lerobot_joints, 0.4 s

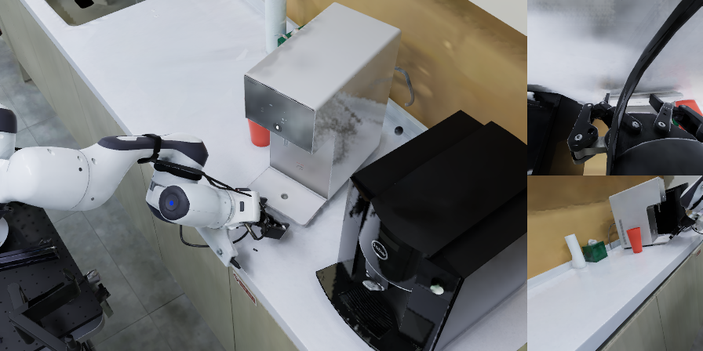R joints -89 54 54 -114 8 182 -70, 601 -423 21, 74 0 -67, 0 100 0, 84. Camera 79 -1126 1193, 37 53 -76, 82 -57 0
{"j1.pos": -88.7, "j2.pos": 53.8, "j3.pos": 53.8, "j4.pos": -114.2, "j5.pos": 8.2, "j6.pos": 181.7, "j7.pos": -69.5, "grip.pos": 100}

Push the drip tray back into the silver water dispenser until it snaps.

{"j1.pos": -91.9, "j2.pos": 53.3, "j3.pos": 55.4, "j4.pos": -116.6, "j5.pos": 8.0, "j6.pos": 182.2, "j7.pos": -70.2, "grip.pos": 100}
